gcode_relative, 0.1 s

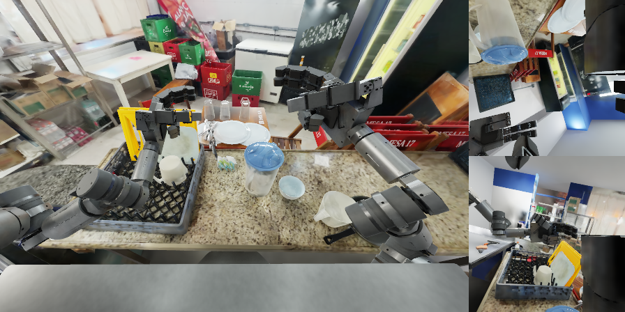R 390 -130 545, -13 98 -14, -80 -2 60, 162, tips -101 3 163, -214 -172 119, -193 -198 119, -51 -80 42, -35 -101 42. L 495 132 451, 14 -99 -9, 87 17 -46, 141, tips -105 17 159, -185 169 131, -162 192 133, -47 84 40, -28 103 41. Base. Camera 35 1 744, 68 -1 -73, 0 -100 1

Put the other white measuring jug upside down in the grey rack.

T2 G91 G1 X-15.1 Y-4.0 Z2.1 A-2.8 B0.3 C-3.1 S139.9
